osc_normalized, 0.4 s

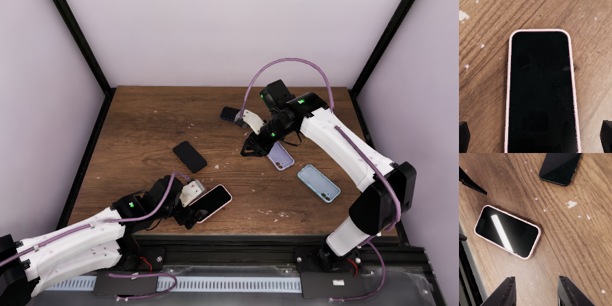R 269 -47 220, 3 57 -82, 86 -44 -27, 26. L 161 109 76, 41 -53 -74, -79 -61 0, 88. Camera -148 4 845, 54 0 -84, 1 -100 1

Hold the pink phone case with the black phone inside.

[0.000, 0.000, 0.000, 0.000, 0.000, 0.000, 0.41, 0.001, 0.001, 0.000, -0.004, -0.007, 0.002, -1.00]
